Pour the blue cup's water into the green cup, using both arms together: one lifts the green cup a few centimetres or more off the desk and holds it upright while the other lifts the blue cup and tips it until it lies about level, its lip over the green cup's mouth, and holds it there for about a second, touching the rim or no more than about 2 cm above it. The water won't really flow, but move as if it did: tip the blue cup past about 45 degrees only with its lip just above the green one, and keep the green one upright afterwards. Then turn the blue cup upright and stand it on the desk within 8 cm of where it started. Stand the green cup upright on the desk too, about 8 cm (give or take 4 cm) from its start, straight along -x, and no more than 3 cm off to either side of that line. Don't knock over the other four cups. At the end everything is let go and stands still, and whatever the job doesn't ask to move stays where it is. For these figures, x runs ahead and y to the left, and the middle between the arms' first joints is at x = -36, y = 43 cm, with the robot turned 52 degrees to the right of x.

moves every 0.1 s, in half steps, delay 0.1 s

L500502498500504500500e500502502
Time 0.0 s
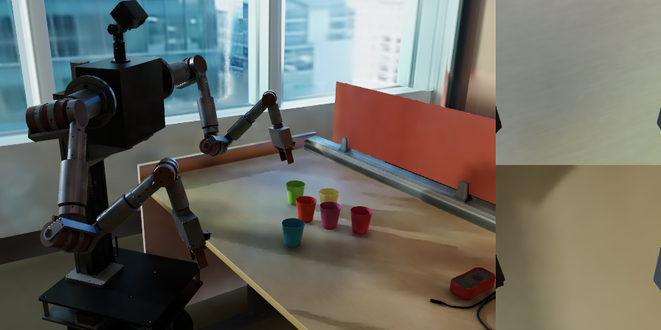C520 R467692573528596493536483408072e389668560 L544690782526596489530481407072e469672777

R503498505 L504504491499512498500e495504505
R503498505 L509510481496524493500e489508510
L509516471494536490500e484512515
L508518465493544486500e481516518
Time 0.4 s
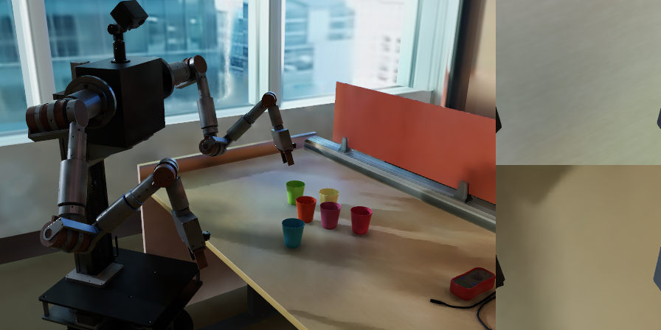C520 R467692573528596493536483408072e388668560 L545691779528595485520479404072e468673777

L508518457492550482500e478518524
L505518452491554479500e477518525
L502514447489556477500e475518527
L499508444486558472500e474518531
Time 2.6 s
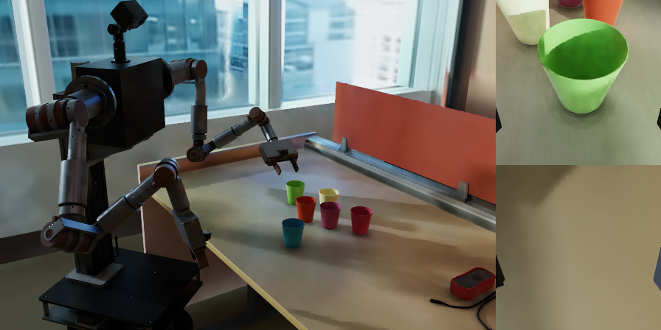C520 R469692575530595494536483408072e389669562 L543688745533551421408501462072e448684797

R568524568515500479500e503538564
R580526587516500475500e505542583
R589522599520502470500e504544597
R593516609522504468500e503542610
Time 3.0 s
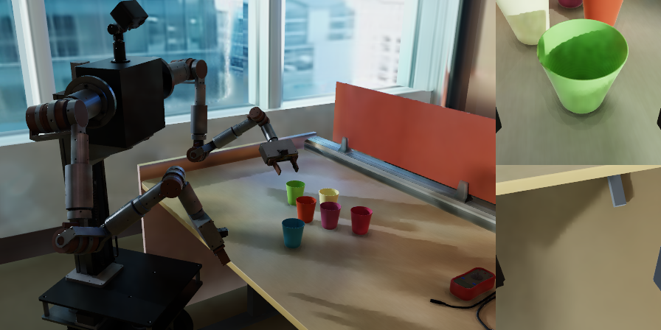C520 R485697590547588504532487406072e390676577 L543688745533551420408501462072e448684797

R594506615522504468500e503534618
R590496616520506466500e501526624
R584484613518508467500e499518625
R571478607517508471500e500508621
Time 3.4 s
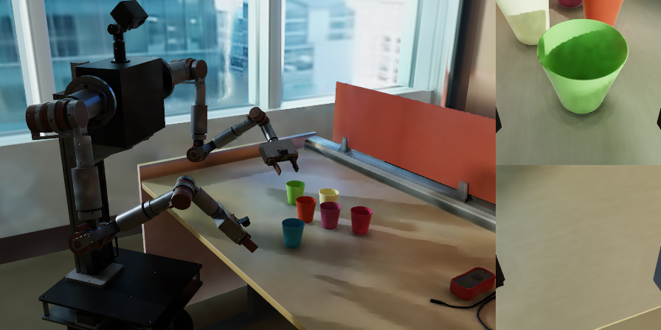C520 R506697613569571513525493403072e390683601 L543688745533551420408501462072e448684797

R563472597515508473500e498500611
R551468586512508476500e497494598
R537470568511506480500e498492580
R525476549508504485500e498492559
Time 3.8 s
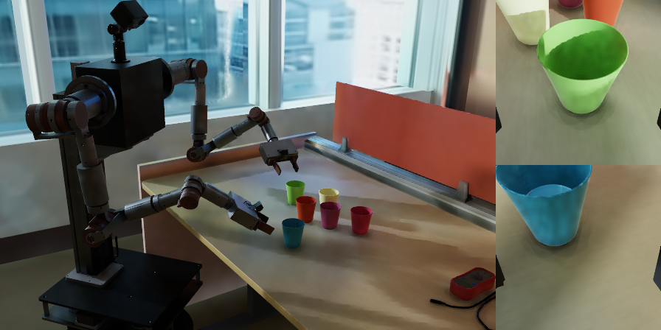C520 R519692631582556514519497402072e390683622 L543688745533551420408501462072e448684797

R514486528504502493500e500494535
R505494512e501498513
hold
hold
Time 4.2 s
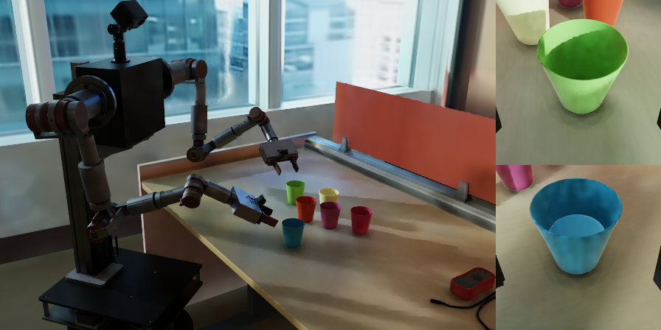C520 R523688638586549515517500401072e390682631 L543688745533551420408501462072e448684797

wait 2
R504508501501500496500 L501510496496500499500
R508518502502500492500 L502518492492500498500
R508524502502500492500 L502522492490500498500e485506529
R508522502502500492500e487508466 L502520490491502496500e485508538
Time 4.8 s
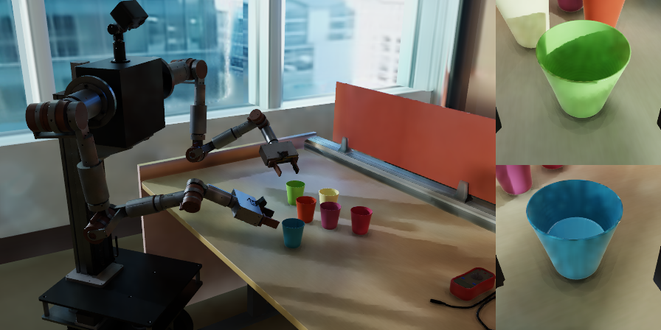C520 R524690638588546515517500401072e388683629 L543689744534547418408500461072e446685798

R510520502502500492500e488508462 L500524492493502496500
R510520502500500490500 L502522490492500498500
R510520502500500490500 L504520491492500498500e490504526
R510520502502500492500 L502520490491500496500e492504535
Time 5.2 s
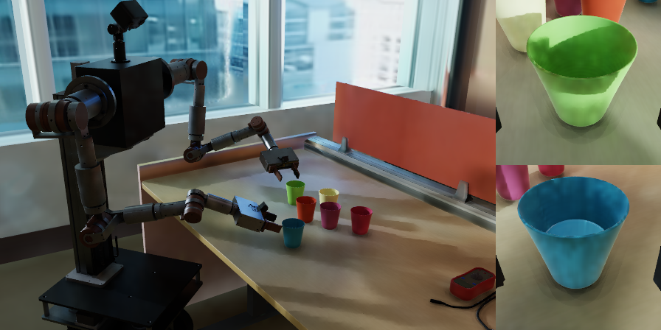C520 R527694638591539515516500401072e385684623 L544694741535540415408500462072e443686803

R510522500502500492500 L500522490493500496500
R512520503500500492500 L502522490492500498500
R512520503500500492500 L503518488491502496500e498502524
R511518505502500490500 L503518488491500496500e499502529
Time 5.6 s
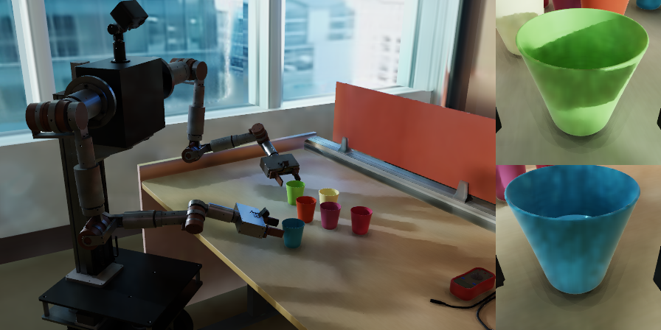C520 R529699639593532515516500401072e385685619 L545698739536533413408500462072e441686807

R512520503502500492500 L503518488493500496500
R512520503502500492500 L503520486493500496500
R512516501 L505518487
R512516503 L505516489e510500519
